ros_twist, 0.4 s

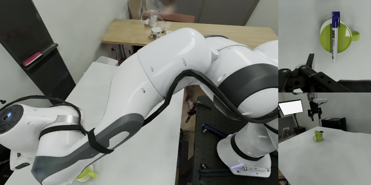R 674 256 221, 0 0 -100, -100 1 0, 84. Camera 373 317 830, 17 -60 -78, -96 -27 0

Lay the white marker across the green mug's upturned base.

twist: {linear: {x: 0.001, y: 0.000, z: 0.001}, angular: {x: 0.00, y: 0.00, z: 0.00}}
gripper: {position: 0.084}
